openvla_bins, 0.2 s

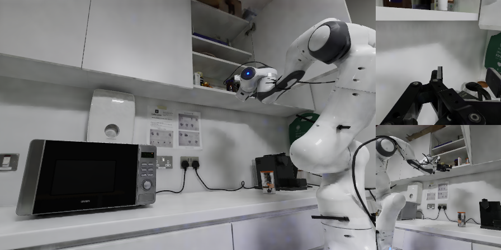R 407 -175 1202, 34 22 92, 94 -11 -32, 63. Camera 131, -2 -97 25

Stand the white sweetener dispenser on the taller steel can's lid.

123 86 138 128 117 131 171
